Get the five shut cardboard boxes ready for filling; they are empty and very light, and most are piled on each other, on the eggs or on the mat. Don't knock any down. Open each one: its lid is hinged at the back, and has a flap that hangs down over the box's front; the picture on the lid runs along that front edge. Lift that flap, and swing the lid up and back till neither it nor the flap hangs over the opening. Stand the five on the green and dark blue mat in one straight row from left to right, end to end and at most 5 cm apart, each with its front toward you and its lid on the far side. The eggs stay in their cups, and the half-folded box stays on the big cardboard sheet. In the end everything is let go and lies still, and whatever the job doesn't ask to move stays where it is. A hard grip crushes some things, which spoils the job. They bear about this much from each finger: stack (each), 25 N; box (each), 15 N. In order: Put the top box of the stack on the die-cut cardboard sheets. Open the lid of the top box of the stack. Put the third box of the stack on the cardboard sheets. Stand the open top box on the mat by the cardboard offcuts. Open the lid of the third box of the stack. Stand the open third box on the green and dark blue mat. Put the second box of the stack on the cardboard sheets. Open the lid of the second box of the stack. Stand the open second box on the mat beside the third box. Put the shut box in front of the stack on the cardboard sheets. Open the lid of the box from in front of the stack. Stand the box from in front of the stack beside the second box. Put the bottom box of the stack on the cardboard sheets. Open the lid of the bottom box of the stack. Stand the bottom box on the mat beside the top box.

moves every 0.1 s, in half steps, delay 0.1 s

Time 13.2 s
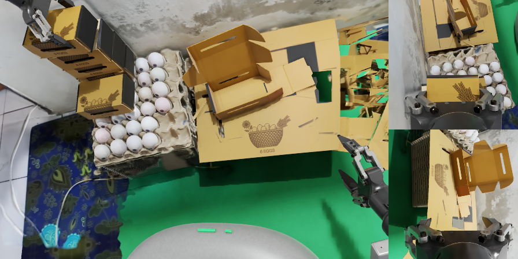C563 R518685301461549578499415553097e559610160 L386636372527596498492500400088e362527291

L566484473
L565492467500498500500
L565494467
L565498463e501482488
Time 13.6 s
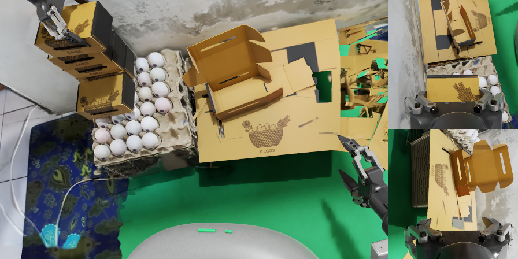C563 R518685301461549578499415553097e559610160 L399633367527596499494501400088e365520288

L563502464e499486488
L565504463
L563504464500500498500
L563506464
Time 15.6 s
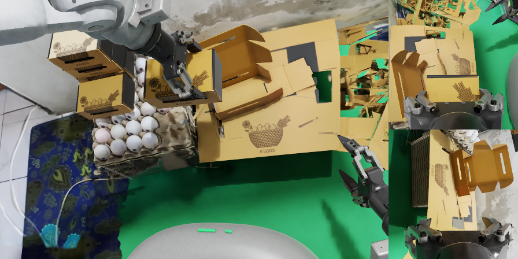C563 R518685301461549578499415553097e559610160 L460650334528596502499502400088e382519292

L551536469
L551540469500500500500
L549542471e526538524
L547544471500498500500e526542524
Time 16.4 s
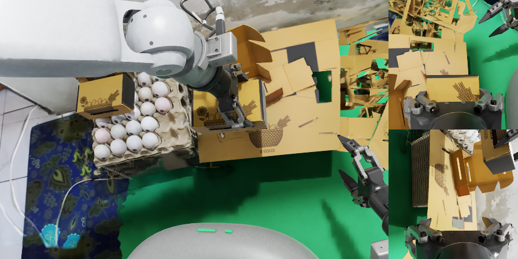C563 R518685301461549578499415553097e559610160 L479668323527596503500503400088e395533301

L541554486e522562522
L537556490e516568523
L533558493
L528562497502498500500
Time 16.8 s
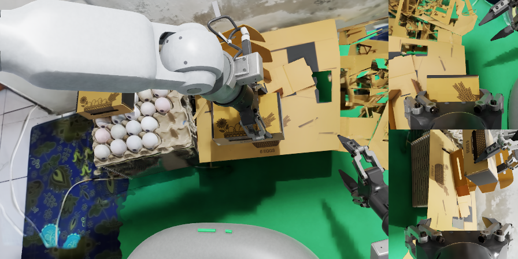C563 R518685301461549578499415553097e559610160 L487679320527596503501502400088e401545304

L526564499
L512538501e503548510
L507534507e495546509
L513536509
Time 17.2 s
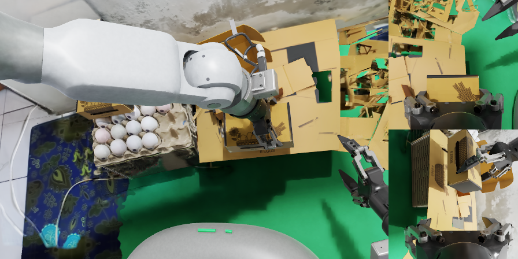C563 R518685301461549578499415553097e559610160 L491690320527596503502503400088e405555306

L510542503500498500500
L507522505
L501518508
L503520508e494528503
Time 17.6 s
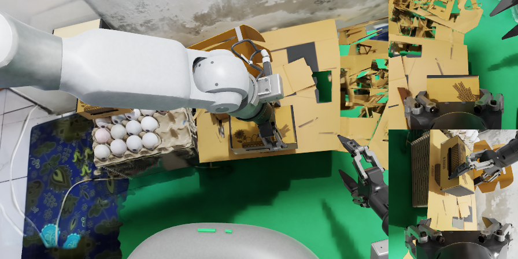C563 R518685301461549578499415553097e559610160 L492696320527596504503503400088e406562307

L504522504e494530503
L502516504
L500512504
L502512504
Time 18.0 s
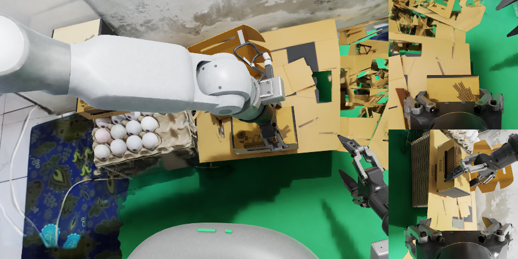C563 R518685301461549578499415553097e559610160 L492700321527596504503503400088e406566307

L502512504
L500514504
L500512504e494518501
L500508502
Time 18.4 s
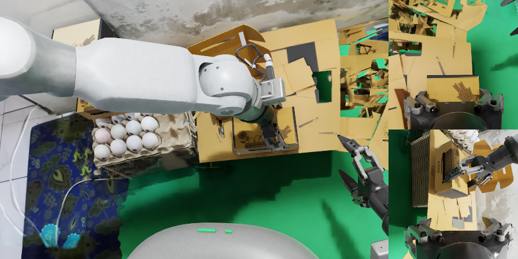C563 R518685301461549578499415553097e559610160 L493702321527596504503503400088e406568307

hold
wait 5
L500504498
L500510498
L500510498
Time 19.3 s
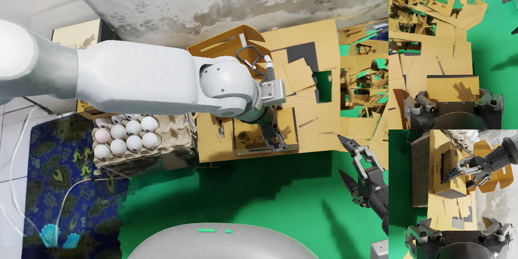C563 R518685301461549578499415553097e559610160 L493703321527596504503503400088e405570307

L500510498
L498512498
L498514496
L500508498
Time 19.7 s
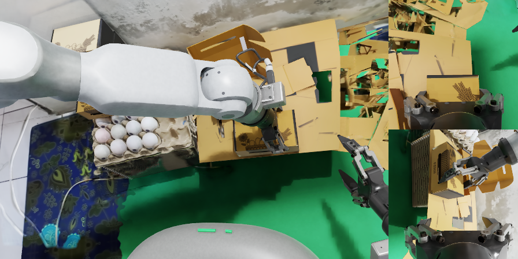C563 R518685301461549578499415553097e559610160 L493705321527596504503503400088e406572307

hold
hold
hold
R492504503 L498500502500498500514
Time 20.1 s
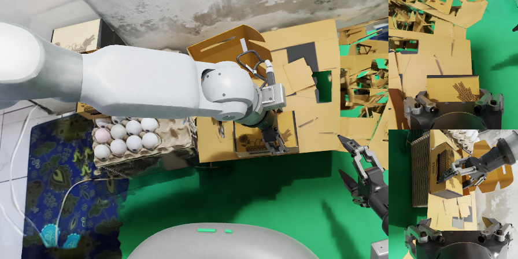C563 R518685301461549578499415553097e559610160 L493706321527596504503503400088e406572307

R484508504 L500500502500498500509
R480510502500498502500 L498470500500500500507
R480508502 L498440500
R488506501 L502440502
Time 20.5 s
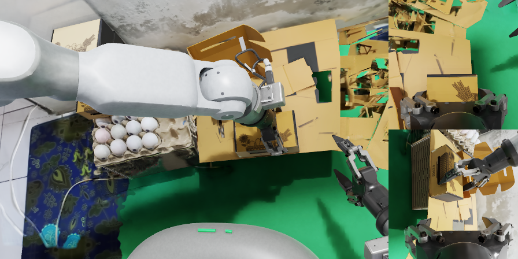C563 R515686302460549578499415553097e559612161 L492703321527596504503503400096e405570307

R488506501 L488446499502496502500
R488506501 L470444499504494504500
R486508501 L466434501504496504500
R488506501 L478454496
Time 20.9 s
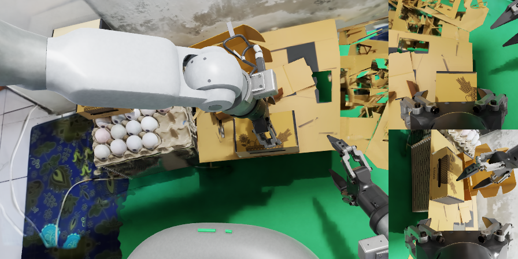C563 R513687302460549578499415553097e558613162 L488691322525596507506506400096e400560307

R490504499 L474458499502496502500
R488506499 L458452502502494504500e483434490
R484506502 L452444507504496504500e486420483
R488502501 L466462505504498504500
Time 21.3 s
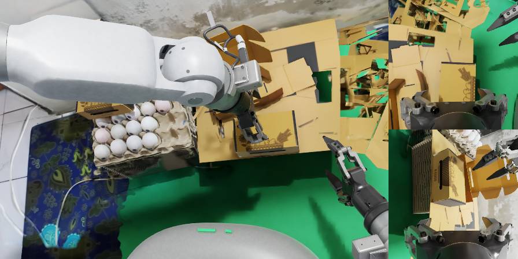C563 R511688302460549578499415553097e557614162 L481681323523597510509508401096e394550306

R488504499 L462470502502496504500
R484506500 L448462507503494506500
R482504500 L455466510504496504500e492442481
R482504500 L455470509504496504500e498438476
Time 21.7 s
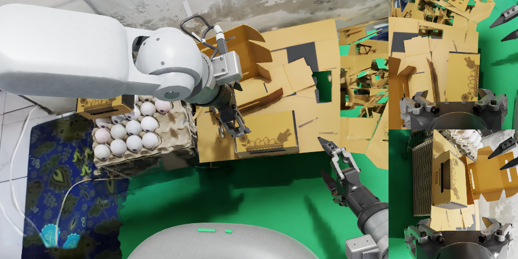C563 R508689302460549578499415553097e556616162 L473673325520597514512511401096e390540303

R478506500 L443468510503496506500
R476508500 L437466516503494506500
R474508501 L435468516505494506500
R476508500 L437472516505496506500e485448471
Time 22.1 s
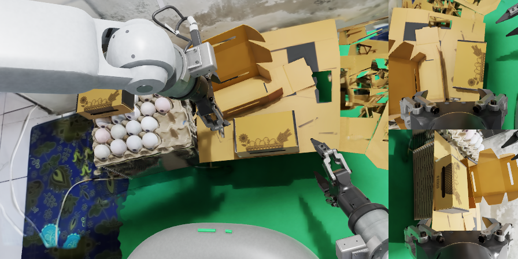C563 R505691302460549578499415553097e554618162 L462666328517597517515514402096e386530299

R476508498 L436474518505496506500e495444468
R476508498 L434476521505494506500
R476508500 L434478521503492506500
R476508500 L436480522503494506500
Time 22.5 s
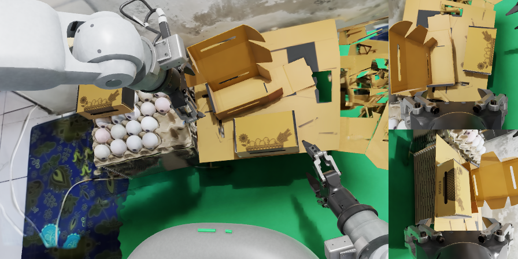C563 R500693302460549578499415553097e552621163 L449661333513597521518518403096e382521293

R476510500 L436480526505496506500e493464473
R476510500 L434482527505494506500e501462472
R478510502 L434482529505494506500
R478510502 L436484528502494504500
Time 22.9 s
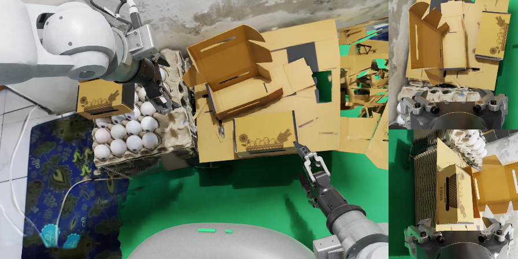C563 R496694303460549578499415552097e550623163 L436657339508597524521522405096e379515289

R478510504 L439484530502494504500
R478510504 L439482536505494506500e502478482
R478510504 L439482538505494506500e510476481
R479510506 L440482540505492506500
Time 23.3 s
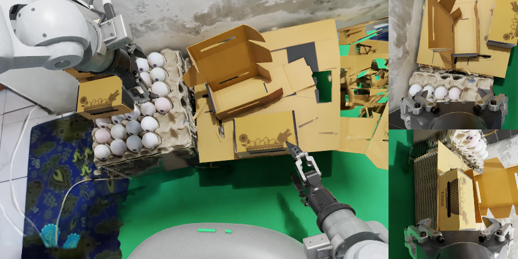C563 R492696304460549578499415552097e548626164 L423654345504596526524525406096e376512286

R477510506 L440484542505492506500
R479510508 L442484542505494506500
R479510508 L440482542505494506500
R481510510 L442482544504494504500e505490493
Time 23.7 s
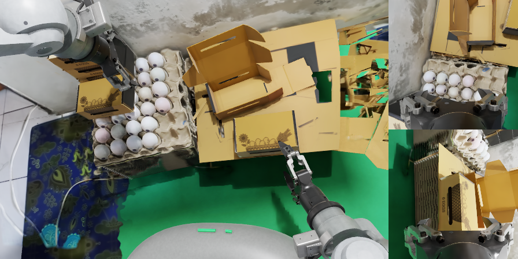C563 R488698305460549578499415553097e546629166 L412651353499596529527528408096e375510284

R479510510 L444482546504492504500e510492495
R481510512 L445480550505492506500
R481508512 L447480549505494506500
R483508514 L447480551505494506500
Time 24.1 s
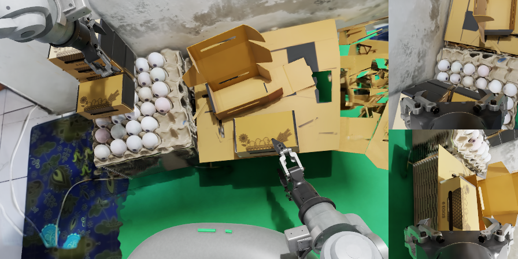C563 R484699307460549578499415553097e543633168 L400647362495595532530532410096e376509283

R481508514 L449482549503494506500
R489504509 L471488531502496504500
R491504507 L475488529502496504500
R491506509 L471488529500496504500
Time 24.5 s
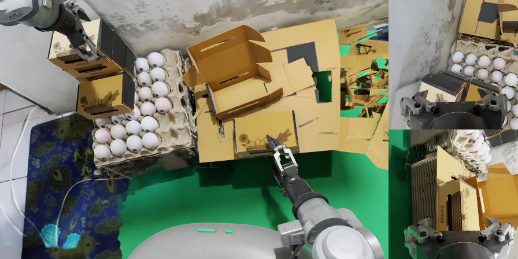C563 R482700310460549578499415553097e541635170 L393644370491594533531534411096e375510284

R489506509 L467486533502496504500
R492504505 L482492520
R494504505 L487496515502498502500e514500503
R494504505 L485496516e517500504
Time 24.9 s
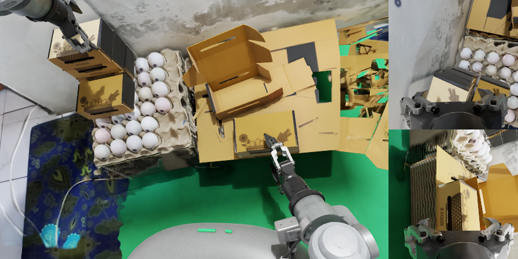C563 R480701311460549578499415553097e540637171 L388642375488593534532536412096e376511285

R494502505 L485494516500496502500
R494502505 L487494513
R496502504 L491496511
R496502502 L489498509
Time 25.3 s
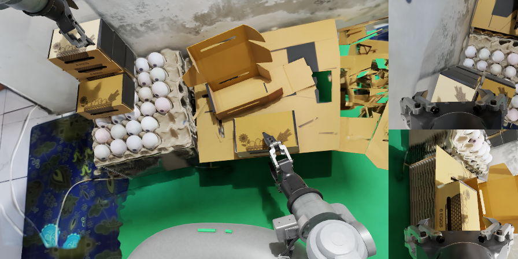C563 R479702312460548578499415553097e540637172 L386640378487593534533536413096e378511285

R496502502 L491498509
R496502502 L491496509502498502500
R496502502 L491496509
L494500503
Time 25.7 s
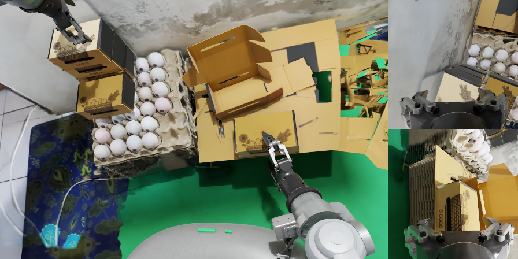C563 R479702313460549578499415553097e539638173 L384640380486593535533538413096e378512286

hold
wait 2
R500500518
R500498536
R497496534
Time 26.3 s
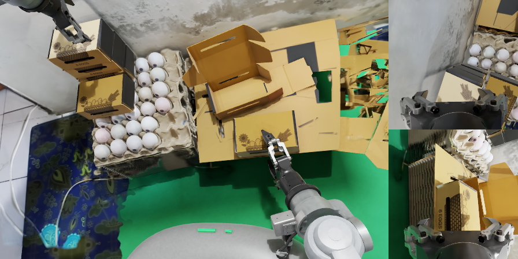C563 R479702315460549578499415553097e539639174 L384640380486593535533538414096e378512286

R496498522
R497496512
R499488508
R498472502
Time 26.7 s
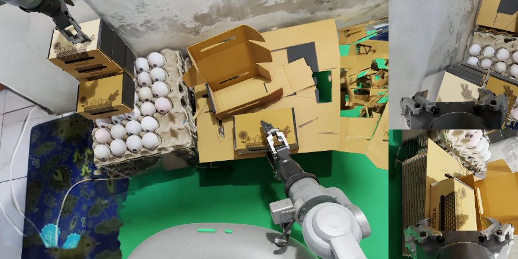C563 R479701320460549578499415553097e538641178 L383640380486593535533538414096e378512286

R500456500
R502446498
R502442498
R501478512
